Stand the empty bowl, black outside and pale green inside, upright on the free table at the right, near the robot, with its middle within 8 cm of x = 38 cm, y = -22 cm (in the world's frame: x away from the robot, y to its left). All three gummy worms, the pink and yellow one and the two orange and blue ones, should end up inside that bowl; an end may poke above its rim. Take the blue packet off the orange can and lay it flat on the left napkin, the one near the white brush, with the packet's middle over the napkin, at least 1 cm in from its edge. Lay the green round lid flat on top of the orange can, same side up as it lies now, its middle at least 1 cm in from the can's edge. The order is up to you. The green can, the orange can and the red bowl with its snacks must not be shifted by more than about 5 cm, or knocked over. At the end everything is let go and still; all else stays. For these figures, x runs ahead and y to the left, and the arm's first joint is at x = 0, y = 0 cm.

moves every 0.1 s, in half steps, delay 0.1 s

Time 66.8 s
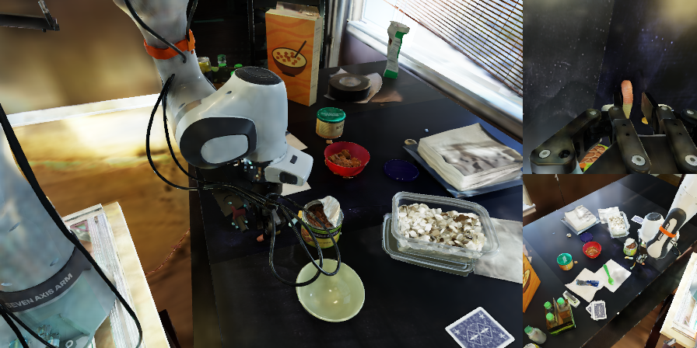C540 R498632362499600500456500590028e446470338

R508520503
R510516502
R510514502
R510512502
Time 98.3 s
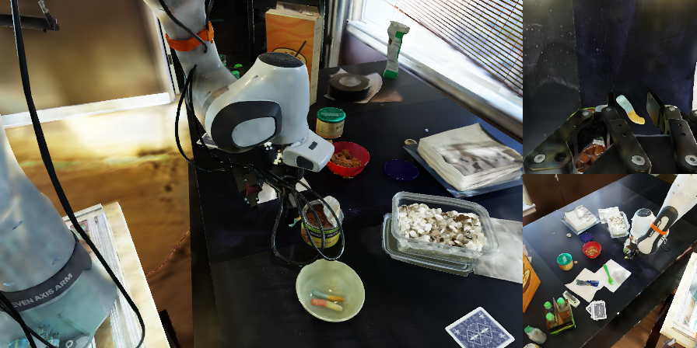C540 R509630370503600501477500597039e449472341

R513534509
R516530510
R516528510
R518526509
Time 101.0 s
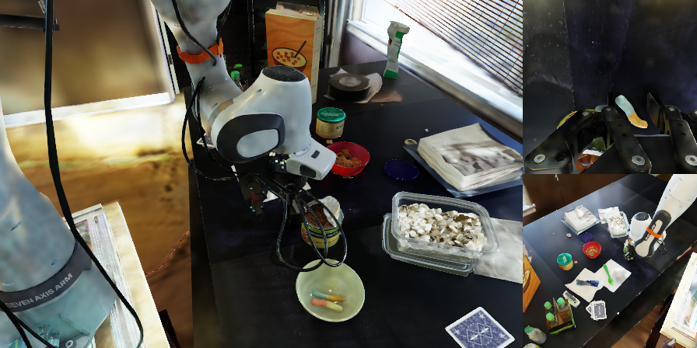C540 R512635372504600501477500597039e454476345

R496500497
hold
hold
hold
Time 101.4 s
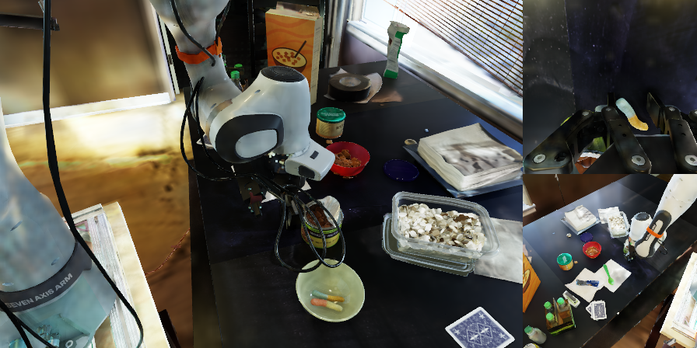C540 R511635371504600501477500597039e454475344

R500500500498500501460
R500500500498500501460
R500500500498500501463
R500500500498500501473
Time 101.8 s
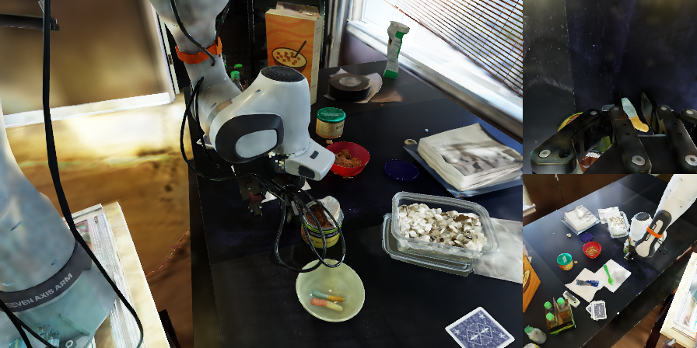C540 R511635371504600501477500597022e453475344

R500500500498500501482
R500500500498500501487
R500500500498500501487
R500500500500500500487
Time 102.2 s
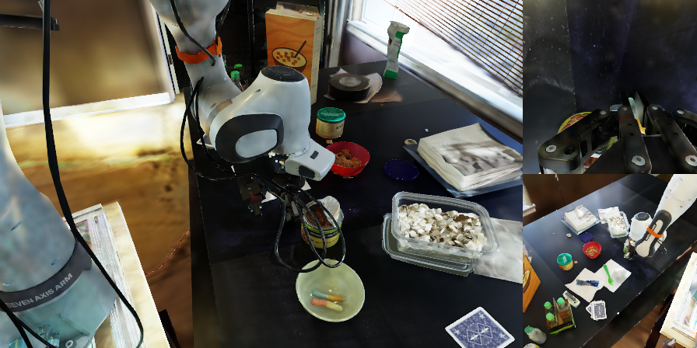C540 R511635371503600501477500597012e453475344

hold
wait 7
R496464502
R491428505
R487398497
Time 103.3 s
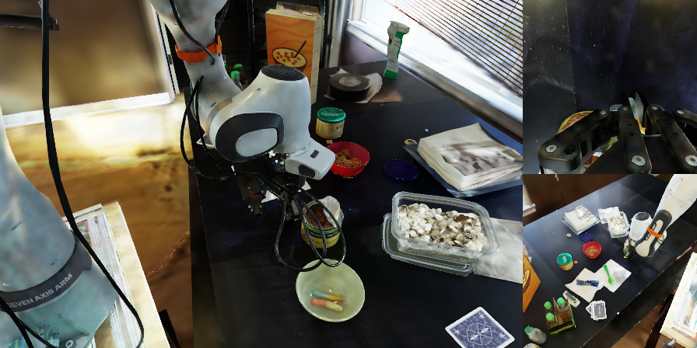C540 R511634371503600500477500597012e452474343

R481380489
R479394472
R481414458
R489444434499502503490
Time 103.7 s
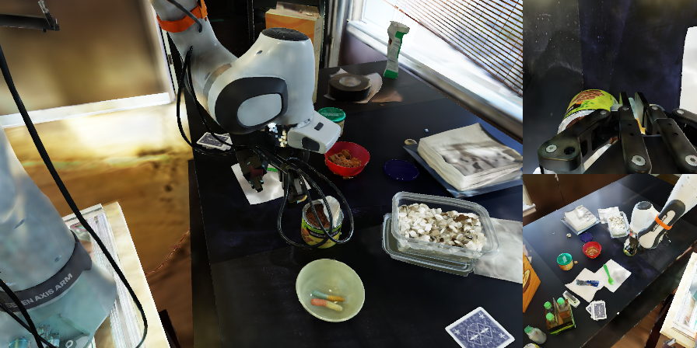C540 R512619370504600501476500597012e442468336

R496468417
R501484423
R508494415
R513498410
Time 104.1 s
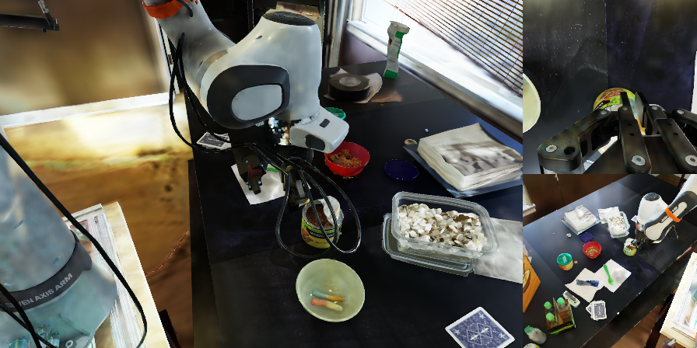C540 R512613360503600500479500598012e436464328

R515498405499496503490
R516498400
R516496400
R518496403
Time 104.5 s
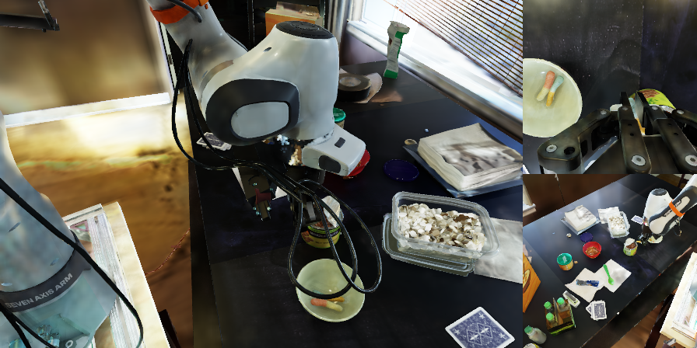C540 R516613345502600500479501598012e436464324

R516496404499496503490
R516498404
R519498410
R520504420
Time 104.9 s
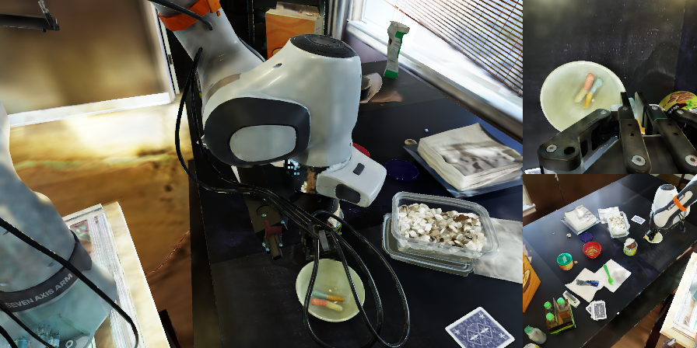C540 R518613332501600499478501598012e436464322

R521512431502496504490
R519528450
R520542460
R518540473
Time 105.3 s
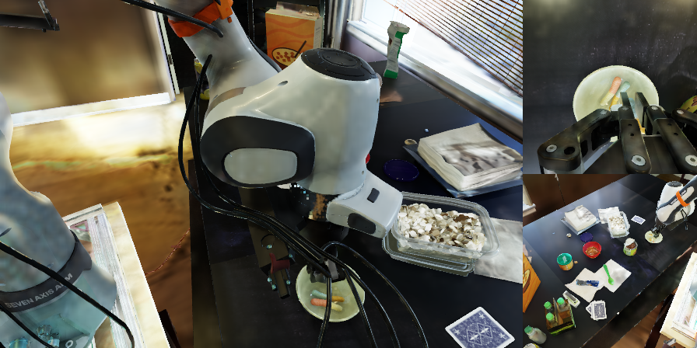C540 R518613323500600501478499598012e438464320

R520546481
R522548486
R522548491
R522546491
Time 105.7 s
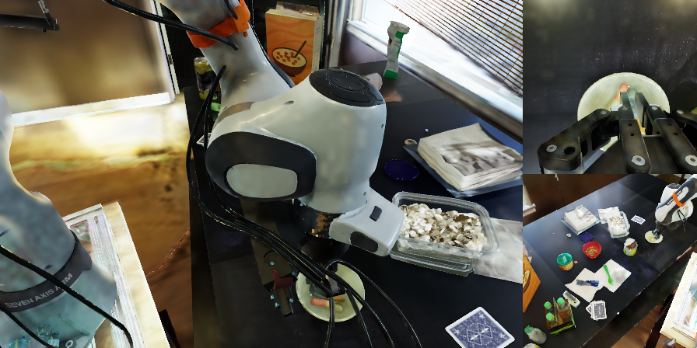C540 R518618321498600501478498597012e442466322

R521542489
R521538489
R521536489
R521536489
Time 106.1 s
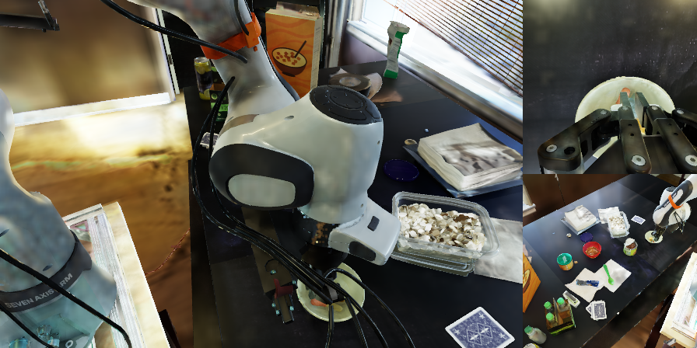C540 R518622321498600501477498597012e446467324

R521532489
R520528490
R521522492
R521518492
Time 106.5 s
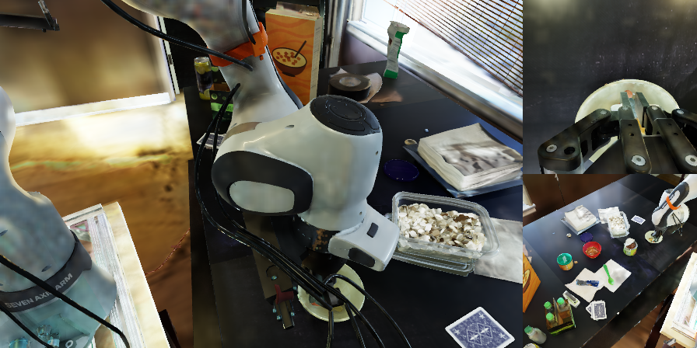C540 R518625321498600501477499597012e449469325

R521514492
R521514492
R518514491
R514514493
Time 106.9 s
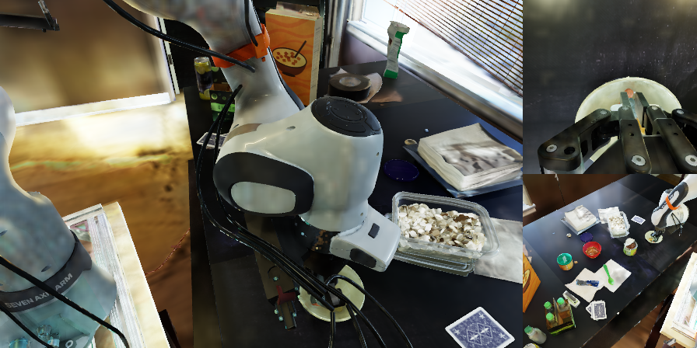C540 R519625320499600501477499597012e450469326

R511512495
R505506497
hold
hold
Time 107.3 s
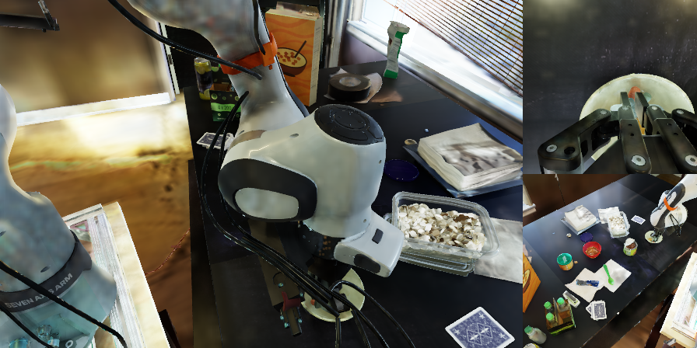C540 R521627319499600500477500597012e452470326

R498496501
R498496501
R498496501
R498496501
R498496501
R498496501
R498496501
R498496501
R498496501500500500514
R498496501500500500510
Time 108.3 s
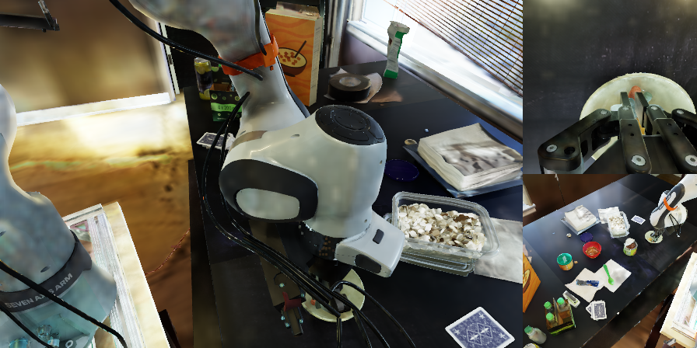C540 R521627319499600500477500597012e452471326

R498496501500500500510
R496496502
R496498500
R496498500
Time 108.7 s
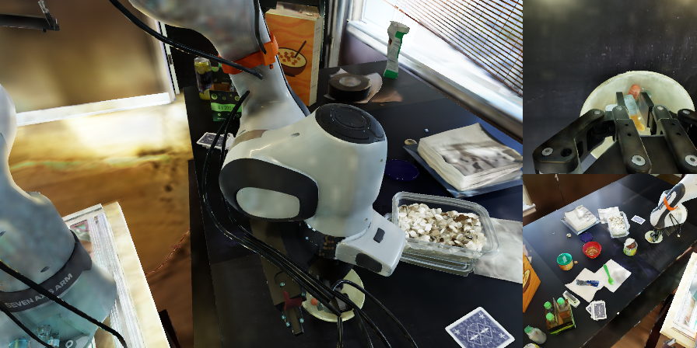C540 R522626320500600500477500597021e452470326

R496500500
R494500501
R494500501
R496500500
R496500500
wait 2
R498458501500502500540
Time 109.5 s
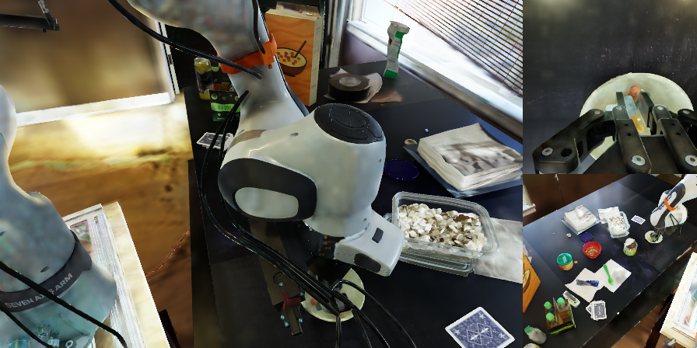C540 R521627319499600500476500597021e450470326

R500418500500502500540
R499378503500502500540
R497352508504502498540
R494348510504502498540
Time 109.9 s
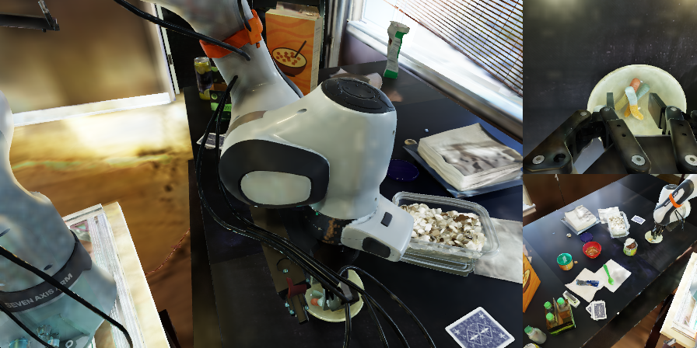C540 R522617318499600498476502597046e443467322

R491352509505504497537
R491398509504504498528
R494442505502502499520
R496478502500502500511
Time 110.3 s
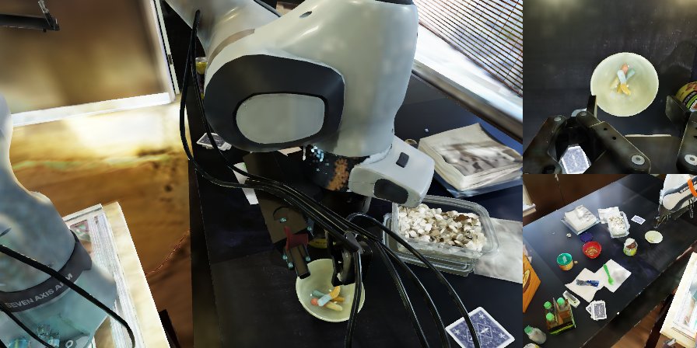C540 R521597320500600500476500597081e426462313

hold
R501506497
R504506495
R507504496
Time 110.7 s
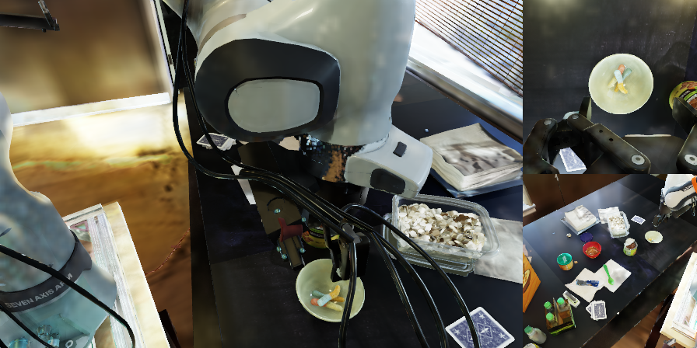C540 R520595320500600501476499597088e423462311

R507504496
R507504496
R507502496
R507500496
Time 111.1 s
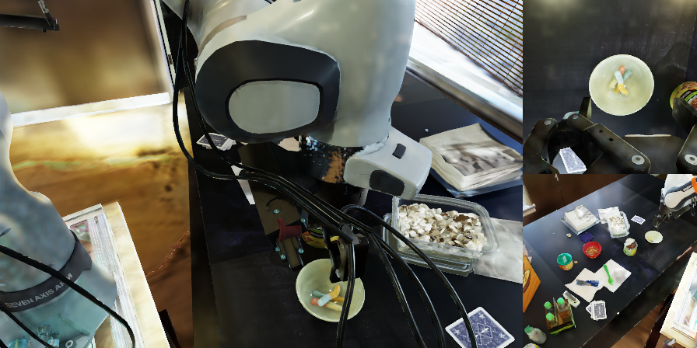C540 R520596320500600500477500597088e423462311

R508498498
R508498498
R506498499
hold
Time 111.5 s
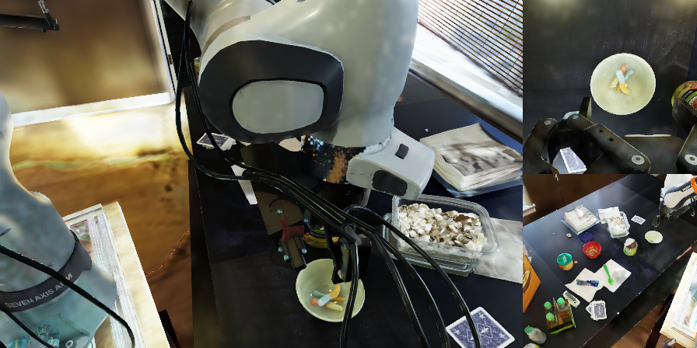C540 R521596320500600500477500597088e424462312

hold
hold
hold
hold
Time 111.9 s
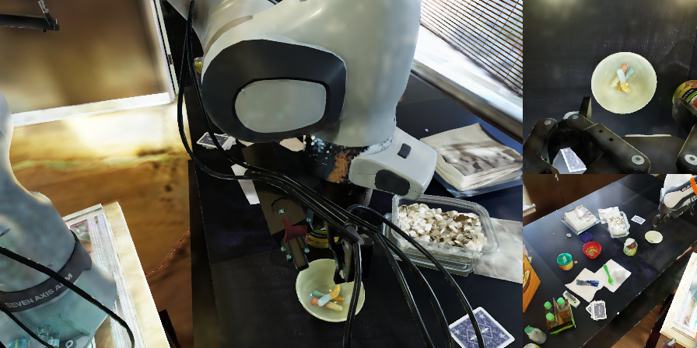C540 R521596319500600499477501597088e424462312

hold
hold
hold
hold
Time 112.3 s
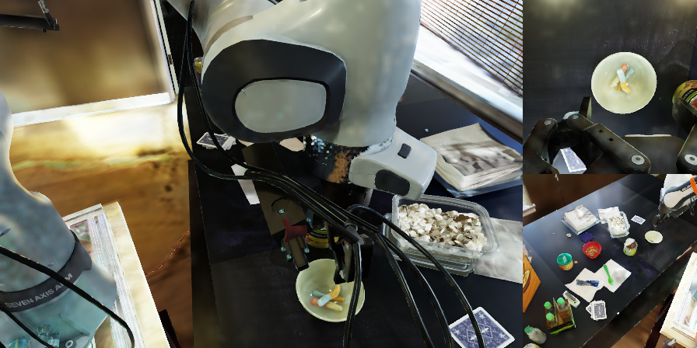C540 R521596319500600499477501597088e424462312

hold
hold
hold
hold
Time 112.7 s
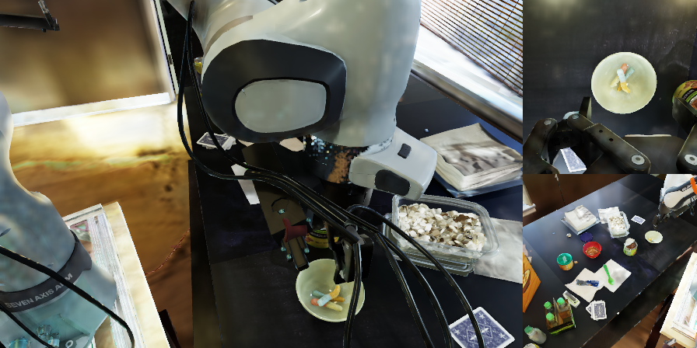C540 R521596319500600499477501597088e424462312

hold
hold
hold
hold
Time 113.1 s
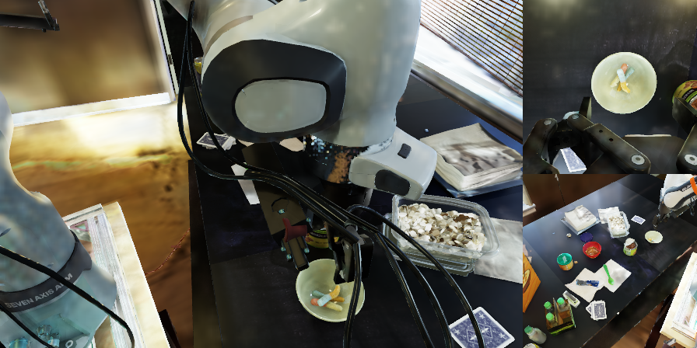C540 R521596319500600499477501597088e424462312

done
